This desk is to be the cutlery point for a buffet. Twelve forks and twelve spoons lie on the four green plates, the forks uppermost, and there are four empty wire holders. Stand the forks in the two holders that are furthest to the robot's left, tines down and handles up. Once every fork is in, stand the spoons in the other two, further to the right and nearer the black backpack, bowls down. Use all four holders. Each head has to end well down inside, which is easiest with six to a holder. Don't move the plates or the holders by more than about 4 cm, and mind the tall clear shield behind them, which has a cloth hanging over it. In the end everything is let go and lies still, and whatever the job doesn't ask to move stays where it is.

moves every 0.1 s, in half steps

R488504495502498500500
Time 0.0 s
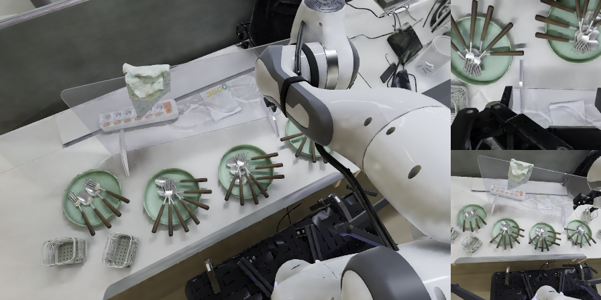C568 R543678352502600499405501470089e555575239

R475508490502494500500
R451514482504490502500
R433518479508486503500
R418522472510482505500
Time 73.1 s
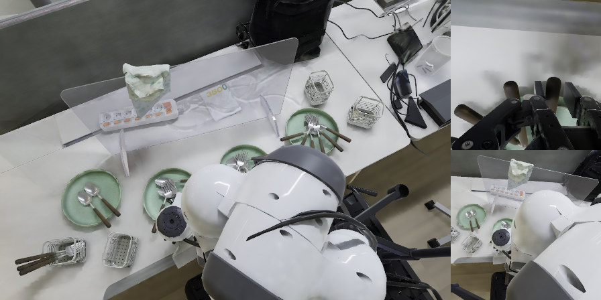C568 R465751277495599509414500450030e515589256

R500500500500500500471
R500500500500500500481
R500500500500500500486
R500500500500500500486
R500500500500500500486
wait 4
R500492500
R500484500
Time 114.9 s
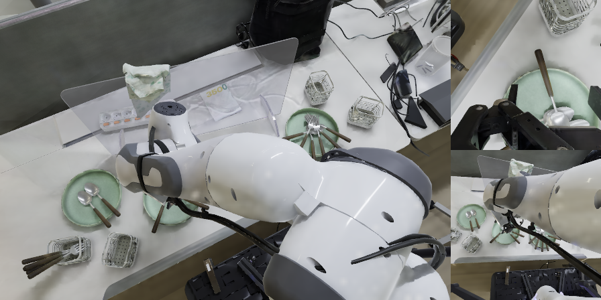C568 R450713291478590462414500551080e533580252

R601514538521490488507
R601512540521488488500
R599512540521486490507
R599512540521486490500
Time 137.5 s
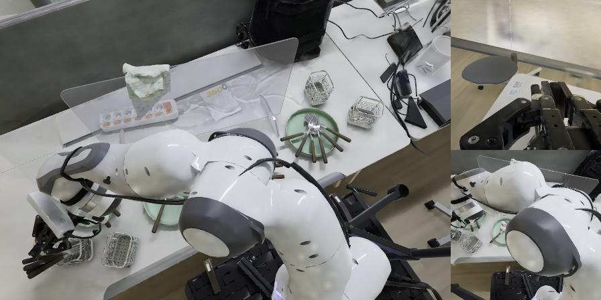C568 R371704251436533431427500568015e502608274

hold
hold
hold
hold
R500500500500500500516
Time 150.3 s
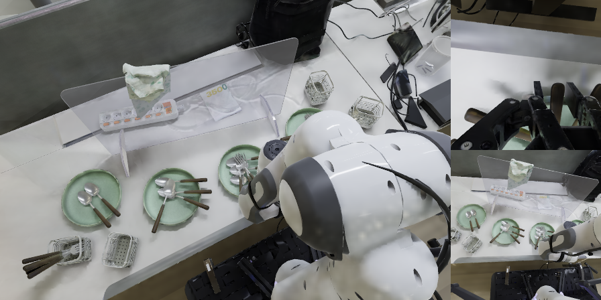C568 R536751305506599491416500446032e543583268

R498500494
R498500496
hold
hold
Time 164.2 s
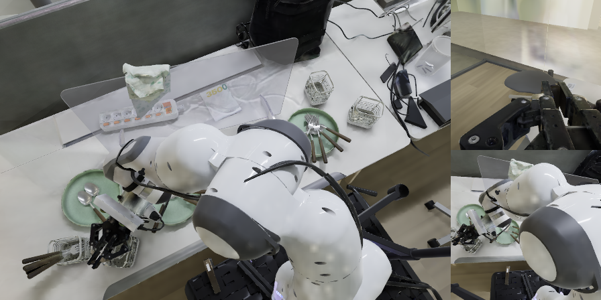C568 R409708245447517417416499554014e510600273

R504500496
R504500498
hold
hold
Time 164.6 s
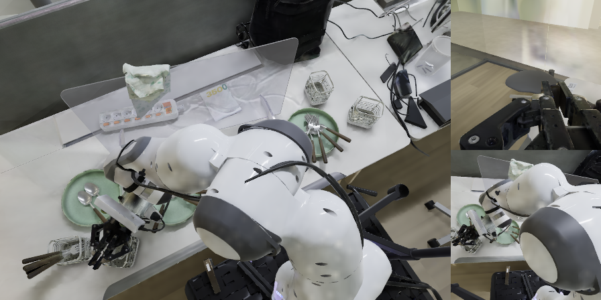C568 R410708245447517417415500553014e510600273

hold
hold
R498500502498502500516
R498500502498502500516
R498500500498502500516
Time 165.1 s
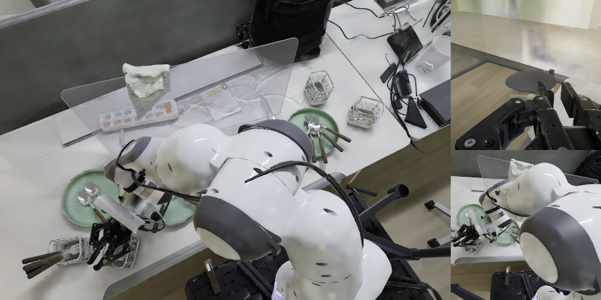C568 R410708245447517417415500553024e510600273

R498500502498502500507
hold
hold
hold
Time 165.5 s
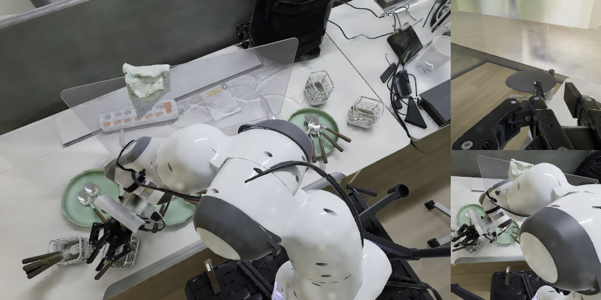C568 R410708245447517417416500554030e510600273

hold
hold
hold
hold
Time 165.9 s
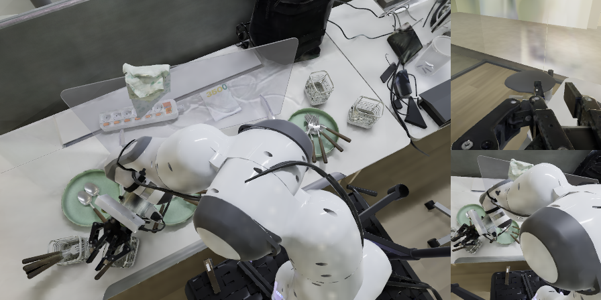C568 R410708245447517417416500554030e510600273

R506490506
R511480515
R522462528502498498500
R533444537
R557446544510490495500
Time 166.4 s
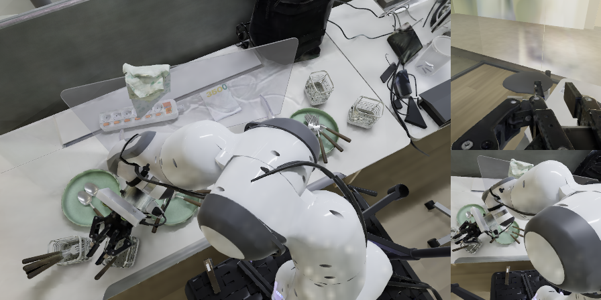C568 R411704249446517418417501555030e513597272

R575456546515486491500
R589478545521482488505
R595494541523480486505
R595508537525478486508
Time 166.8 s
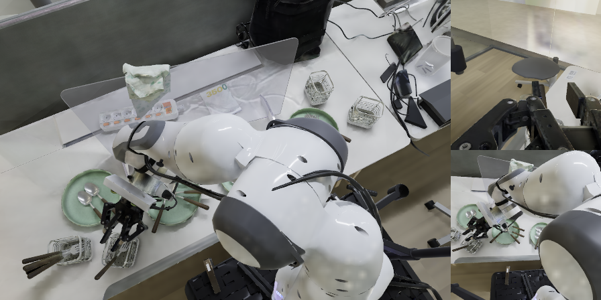C568 R422702258452528417413500550036e519592269

R594516535525478486505
R593518537525478488508
R593518539525478488505
R593516541527478488508
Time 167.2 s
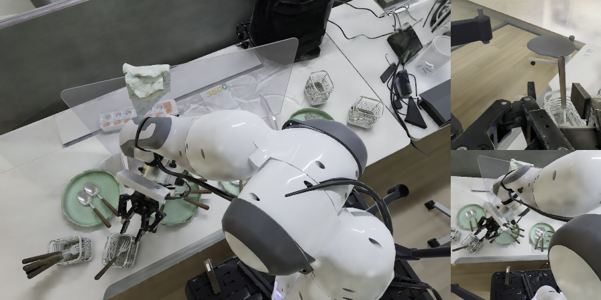C568 R435705264462541417409500541046e523589267

R593514543527478488505
R591514543529478488508
R591512545529478488505
R591514545531478490509
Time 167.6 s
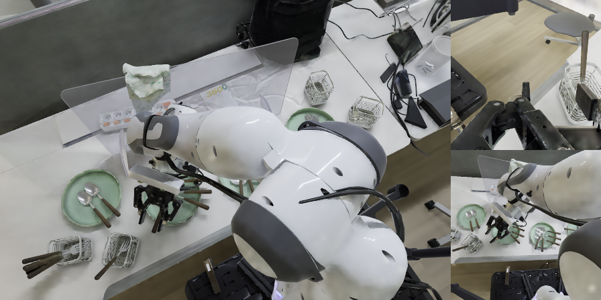C568 R447708271473553419405501533056e526587265

R591514547531478490505
R591516549533478492509
R590516551533478494505
R590516551534478497510
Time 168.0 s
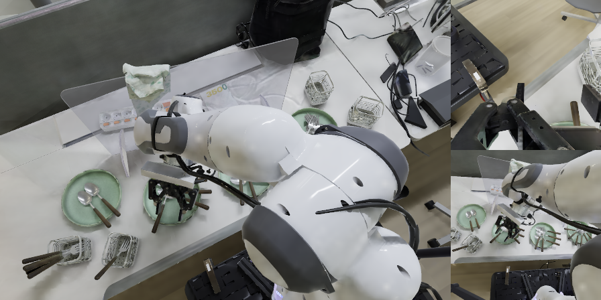C568 R460710279483564425403503525066e529584262

R590516551534476499500
R590516551534476499509
R590516551534474499500
R590514551534474501508
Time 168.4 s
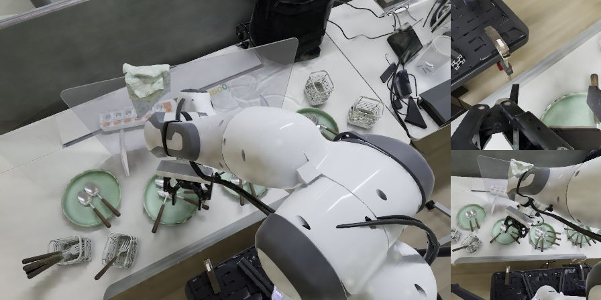C568 R472712286491575434401503517076e533582259

R590514551534474501505
R592514551534474503509
R592514553532474502505
R592512553532474502507
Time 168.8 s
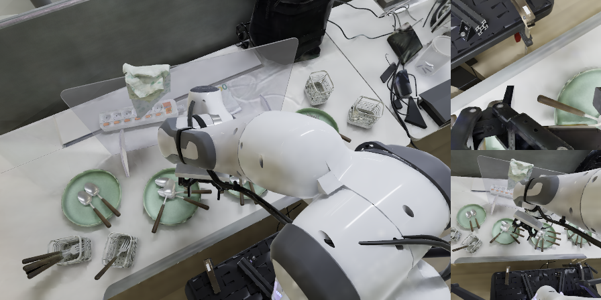C568 R485715294497584445400502509086e538580255

R590512553532472502500
R590512553534472503500
R588512553534472503500
R588510553534472505500
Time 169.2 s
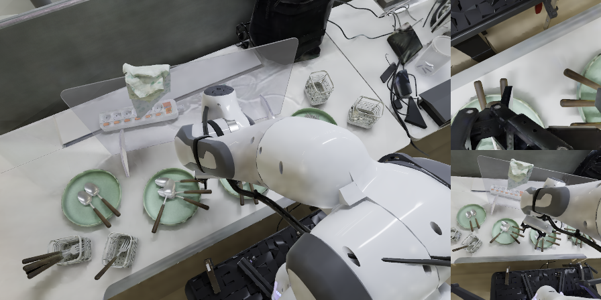C568 R497717301501591458400501500089e542578251

R588508553532472504500
R590508553532472504500
R586508553532472504500
R563504539524476504500
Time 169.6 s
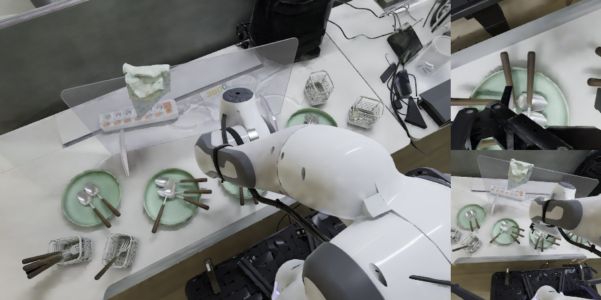C568 R508719308503595470400501493089e545577247

R556502534522476504500
R550502532520476504500
R548502534520478504500
R542502529516480503500
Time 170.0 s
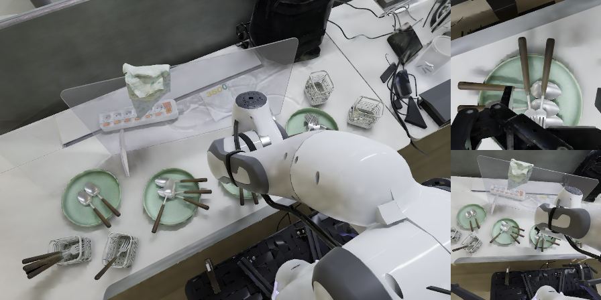C568 R515720312503598479401500488089e548576244

R536500527516482503500
R530498524514482501500
R526498522512482501500
R524498522512482501500
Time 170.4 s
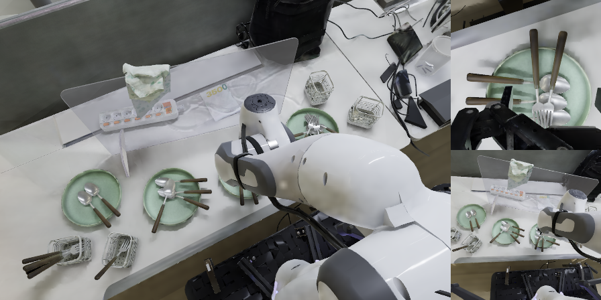C568 R520721315502599484401500484089e549576243

R523496520510484501500
R523496520510484501500
R523496520510484501500
R519496519508484501500
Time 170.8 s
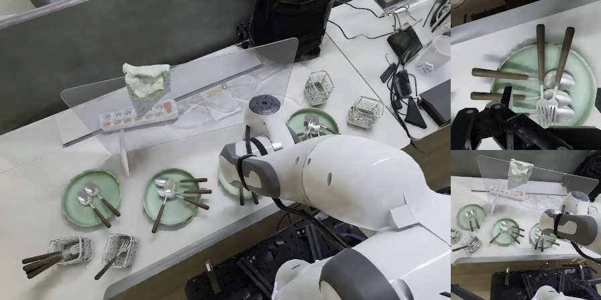C568 R522721316502599487402500483089e550576243

R515496515508486501500
R511496513506486500500
R509496513506486500500
R507496513504486500500
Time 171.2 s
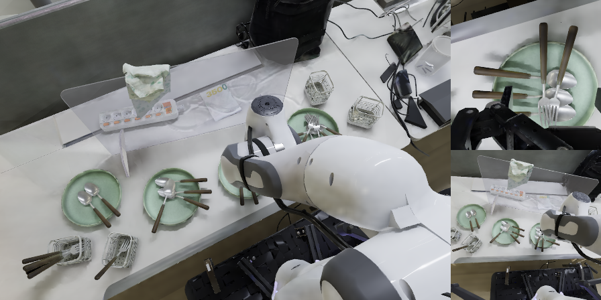C568 R523722316502599488402499481089e550576243

R507494513504488500500
R505496510504490498500
R504496506504494498500
R502498504
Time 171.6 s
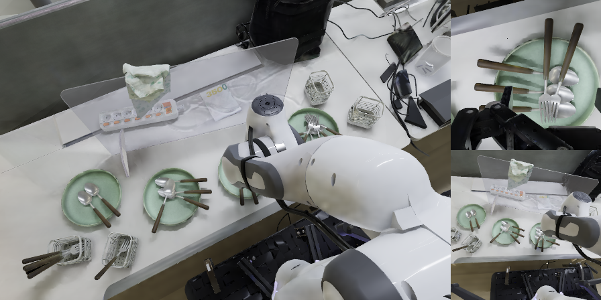C568 R524721318503599490403500477089e550576242

hold
hold
hold
hold
R501514484500500500460
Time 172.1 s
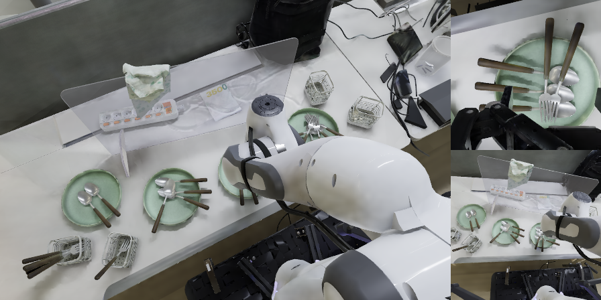C568 R524721318503599490403500477087e551576242

R502528470500500500460
R503544456498500500460
R502554446498500500461
R500560444498500500472
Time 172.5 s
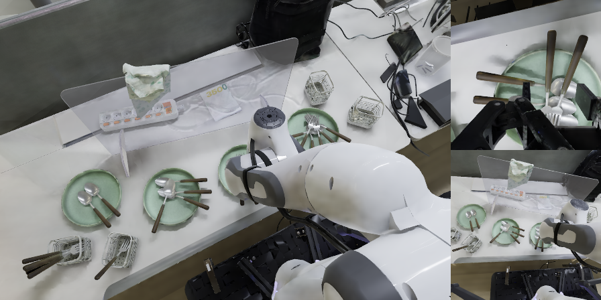C568 R526726312503600490403501476049e550576242

R496566444498500500482
R494570445498500500492
R492574449
R491576457
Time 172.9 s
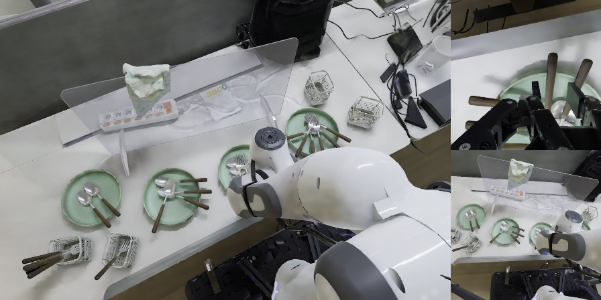C568 R527734304503600491403501475036e548576246

R491574465
R492566473
R493560483
R493552489
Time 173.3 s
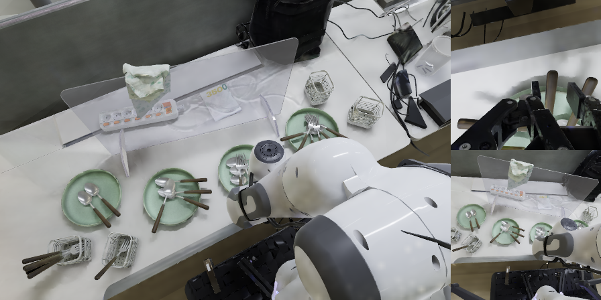C568 R527742300503600491403501475036e544578253

R492546493
R492540495
R490536497
R490534499
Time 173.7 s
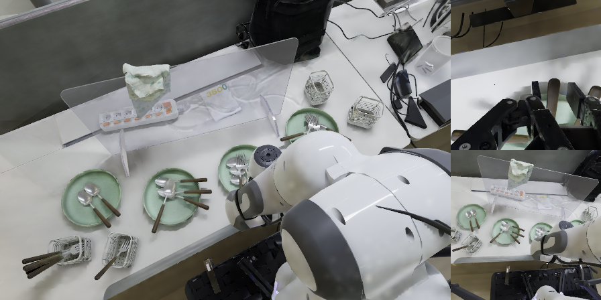C568 R527746299503600491403501475036e541580258

R490534501
R492534503
R494530506
R493524508
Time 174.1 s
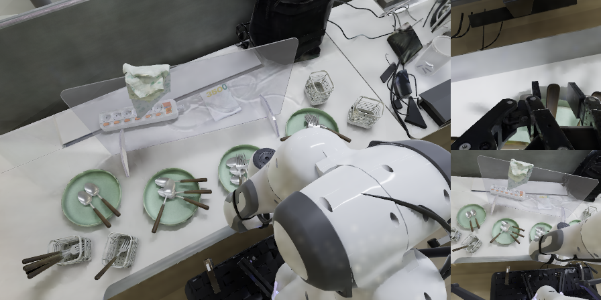C568 R527748298503600491403501475036e539581260

R493520508
R493516508
R493514508
R493514508
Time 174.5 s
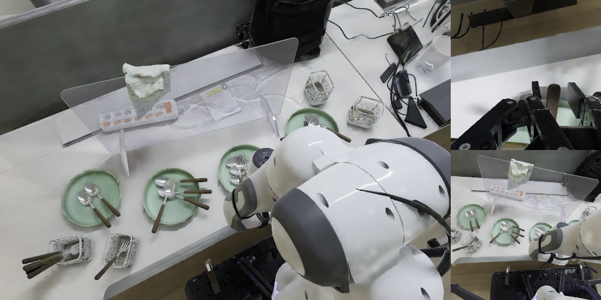C568 R526749298503600491403501475036e539582262

R493514508
R496512504
R498508502
hold
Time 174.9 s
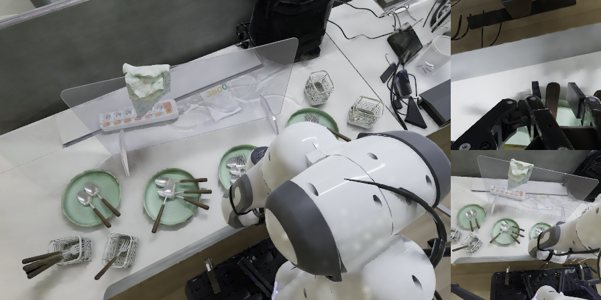C568 R526751299503599490403501476036e537583264

hold
R500496500
R500494500
R500494500
R500494500
R500496500
R500496500
R500496500
R500496498
R500496498
R500496498
R502496498
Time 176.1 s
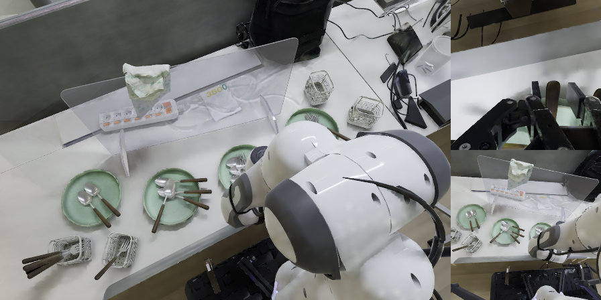C568 R525751299503599490403501476036e537583265

R502498496
R502498496
R502498494
R502500496
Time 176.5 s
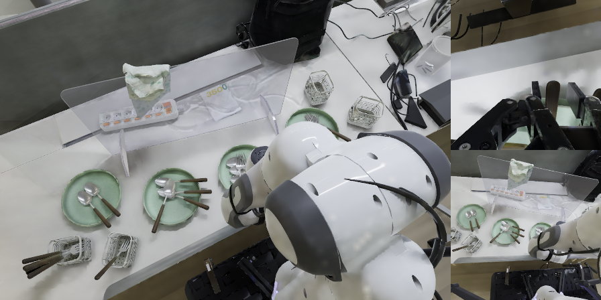C568 R526751299503599490403501476036e537583264

hold
hold
hold
hold
R500500500500500500464
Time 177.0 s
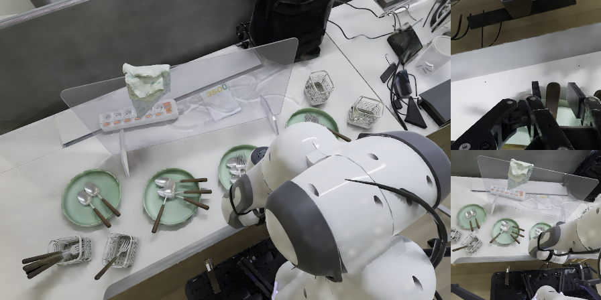C568 R526751299503599490403501476034e537583264

R500500500500500500464
R500500500500500500467
R500500500500500500478
R500500500500500500486
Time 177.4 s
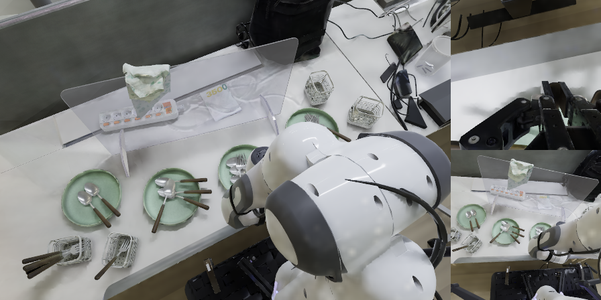C568 R526750299503599490403501476015e538583264

R500500500500500500486
R500500500500500500486
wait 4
R500492500
R500484500
R498468500
R498454498
R490436493496502500490
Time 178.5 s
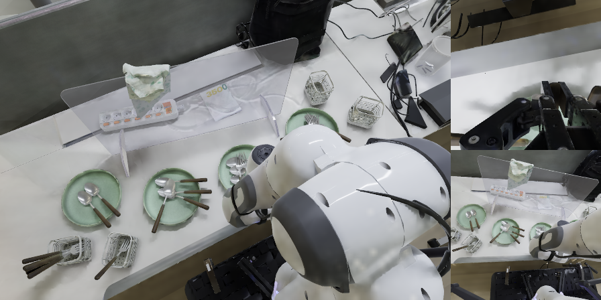C568 R526747300503599490403500475015e540581260

R481424489494506500490
R461418479490510497490
R446418474486514495490
R430428469482518495490
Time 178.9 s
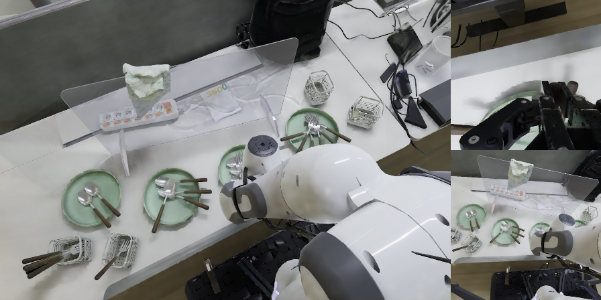C568 R521737297503599484402499478015e545577248

R418436472479518492490
R410448471477520492490
R404456471474522494490
R402462471472522494490
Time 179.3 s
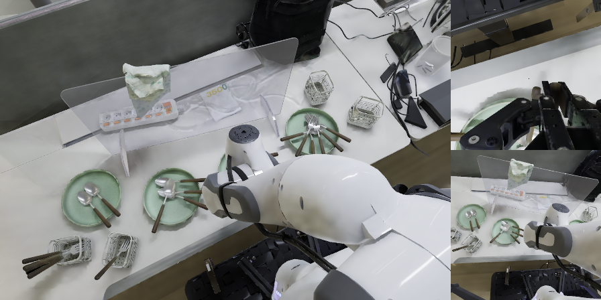C568 R510729292503596473401499485015e547576242

R402464471472522494490
R402466471472524494490
R402470471470524494490
R402472471470522494490
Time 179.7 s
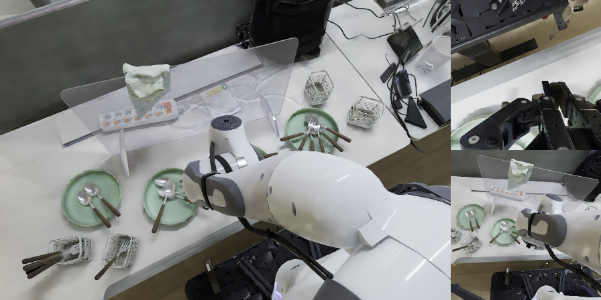C568 R498722286499592461400497495015e545576242

R402474471470522494490
R402472471470522494490
R402472471471522492490
R402470471470522494490
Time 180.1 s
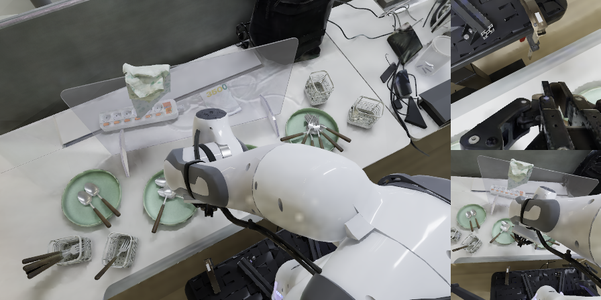C568 R485716281495586450400496504015e542577244

R402470471470522494490
R402470471470522494490
R402470471470522494490
R402468471470520496490
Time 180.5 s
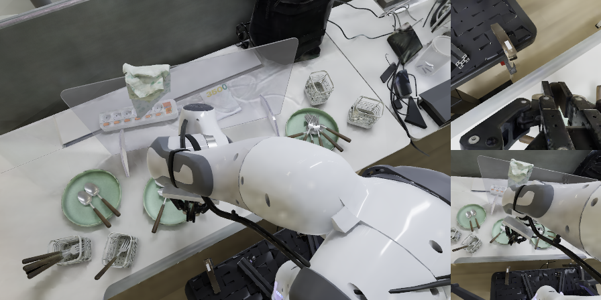C568 R474710277490580441401496512015e540577247

R402468471470520496490
R404468471470520496490
R404468471470520496490
R404468471470520496490
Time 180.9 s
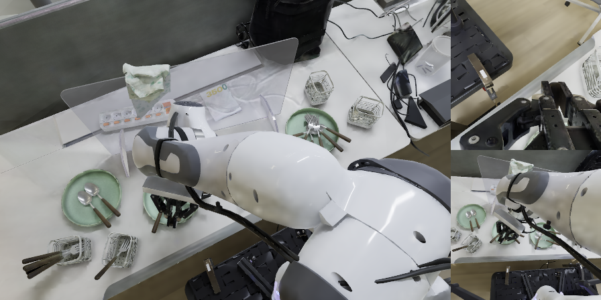C568 R460703271481571432403495522014e537578249

R402468471470520496490
R402468471468520498490
R402468469468518498490
R402470471468518498490
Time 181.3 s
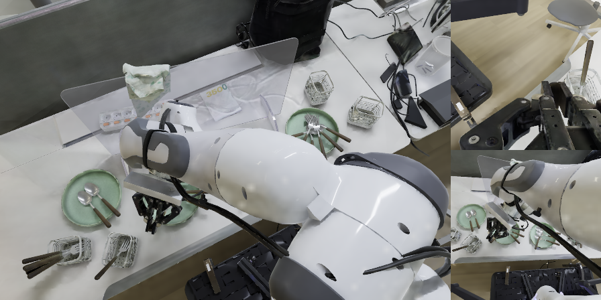C568 R448696266472561426405495531014e534580251

R402472471468518498490
R400472470466518499490
R400474472466518501490
R398476472464518501490
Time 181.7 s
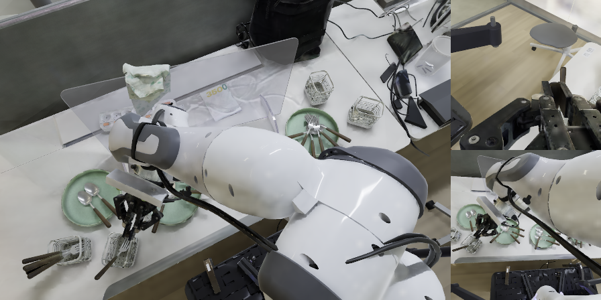C568 R435690262463550422408494540014e531581253

R398478474464518503490
R398480472462516503490
R400484470464516503490
R423494478470510500490
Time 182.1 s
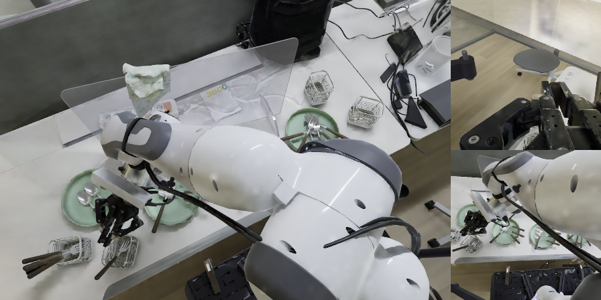C568 R422685257453535419413495548014e527583257

R429500479474508500490
R435504479476508500490
R438504477478508500490
R447508480480504498490
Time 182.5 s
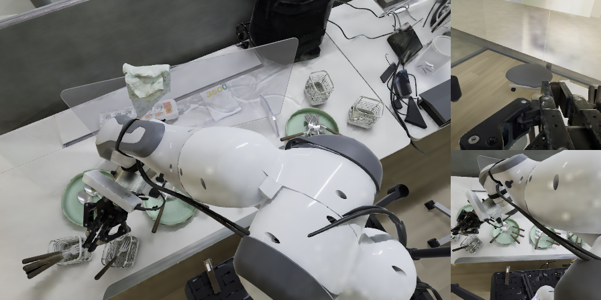C568 R415683254449527419415496552014e524585259

R453512480484502499490
R459516483488502497490
R463516483488502497490
R467518483490502497490
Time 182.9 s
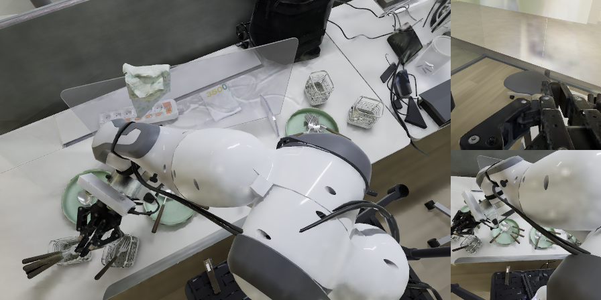C568 R412683251447523418416498554014e522586260

R469520488492502497490
R471522488494500498490
R469524486494500496490
R471524488494500496490
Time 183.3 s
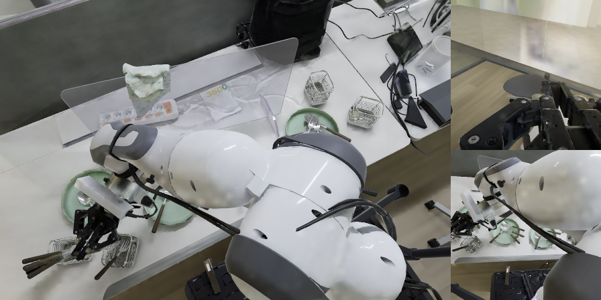C568 R410682250447521418416498553014e521587260

R473524492496502496490
R476524496496502496490
R480524498496502496490
R480524498496502494490
